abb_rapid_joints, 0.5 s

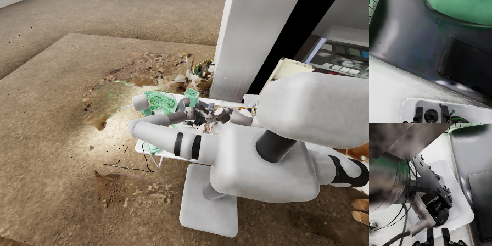R joints 57 3 -92 -71 57 35 1, 385 228 46, 17 64 -75, 96 -29 -3, 10. L joints -38 60 71 -107 -112 16 62, 413 303 15, 42 13 -90, 25 -97 -3, 23. Camera -181 208 891, 54 10 -84, 18 -98 0
T_ROB_R: MoveAbsJ [56.5,2.8,-92.3,-71.2,57.0,34.8,1.4], vmax, fine, tool0;
T_ROB_R: g_MoveTo 10.3;
T_ROB_L: MoveAbsJ [-37.9,59.6,71.1,-106.7,-112.3,16.5,62.2], vmax, fine, tool0;
T_ROB_L: g_MoveTo 23.1;

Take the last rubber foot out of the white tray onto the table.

T_ROB_R: MoveAbsJ [56.4,2.9,-92.3,-71.3,57.1,35.1,1.4], vmax, fine, tool0;
T_ROB_R: g_MoveTo 9.5;
T_ROB_L: MoveAbsJ [-39.7,59.7,73.6,-106.5,-112.3,15.0,61.5], vmax, fine, tool0;
T_ROB_L: g_MoveTo 23.9;
